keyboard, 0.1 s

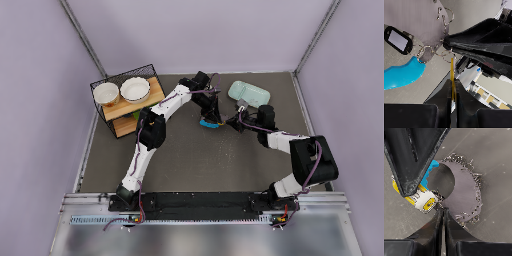R 145 855 512, -81 29 51, 54 1 84, 4. L 102 832 504, 74 62 -24, 61 -78 -12, 4. Camera 960, -3 87 49, 100 3 0

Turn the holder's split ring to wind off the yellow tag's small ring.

R> x4 L> r1 s1 q3 x4
